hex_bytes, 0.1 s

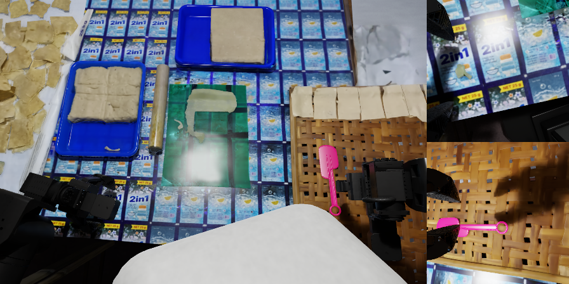R 347 717 126, 24 95 18, -97 24 2, 36. L -299 844 87, 17 98 -5, -30 1 -96, 92. Camera 871, 0 95 32, 100 0 0

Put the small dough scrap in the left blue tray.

8008008008008008009B4800800800800800800000
